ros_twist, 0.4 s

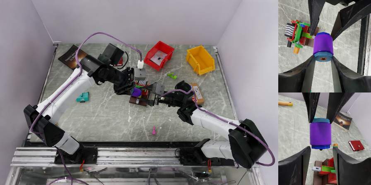R 240 -4 221, 23 97 -1, 89 -21 41, 46. L 236 45 258, 7 -69 -72, -100 -3 -7, 32. Camera -200 28 953, 52 -3 -85, 0 -100 3

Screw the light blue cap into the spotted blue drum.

right_twist: {linear: {x: -0.033, y: -0.058, z: 0.039}, angular: {x: -0.02, y: -0.04, z: -0.03}}
right_gripper: {position: 0.046}
left_twist: {linear: {x: 0.000, y: 0.000, z: 0.000}, angular: {x: 0.00, y: 0.00, z: 0.00}}
left_gripper: {position: 0.000}
